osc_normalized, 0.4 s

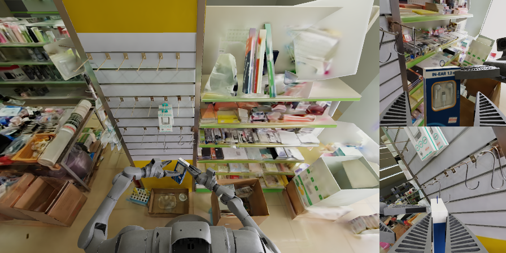R 517 16 1241, 66 75 -5, 63 -59 -50, 25. L 503 112 1252, 43 -76 -49, -83 -55 11, 119. Camera -116 6 2311, 70 0 -72, 0 -100 0

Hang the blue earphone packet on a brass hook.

[0.003, 0.000, 0.002, 0.000, 0.000, 0.000, 0.67, 0.000, 0.000, 0.000, 0.000, 0.000, 0.000, -0.98]
